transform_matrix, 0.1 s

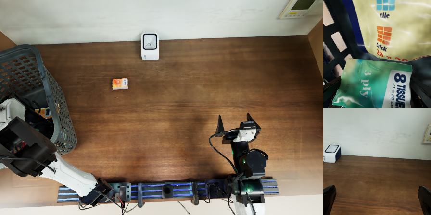R 244 -247 202, 100 0 -6, 0 -100 5, 95. L 215 431 80, -28 -33 -90, 92 17 -35, 75. Camera 34 17 895, 35 0 -94, -3 -100 -1
right matrix: 0.061 0.001 0.998 0.244 0.053 -0.999 -0.002 -0.247 0.997 0.053 -0.061 0.202; gripper: 0.095
left matrix: -0.269 0.921 -0.283 0.215 0.930 0.172 -0.325 0.431 -0.251 -0.350 -0.902 0.080; gripper: 0.075

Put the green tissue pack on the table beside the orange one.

right matrix: 0.060 0.001 0.998 0.244 0.053 -0.999 -0.002 -0.247 0.997 0.053 -0.060 0.202
left matrix: -0.165 0.972 -0.167 0.231 0.971 0.131 -0.198 0.451 -0.171 -0.194 -0.966 0.152; gripper: 0.070
